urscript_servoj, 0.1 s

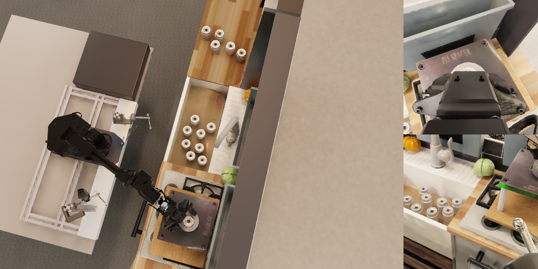R joints -23 2 19 -2 32 2, 358 -152 169, 57 -26 -78, -40 -91 1, 48. Camera 399 -114 1241, -5 20 -98, 97 24 0
servoj([-0.4063, 0.0363, 0.3311, -0.0308, 0.5544, 0.0265])
rq_move(7)

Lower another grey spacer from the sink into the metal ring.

servoj([-0.4053, 0.0438, 0.2969, -0.0278, 0.5416, 0.0380])
rq_move(0)
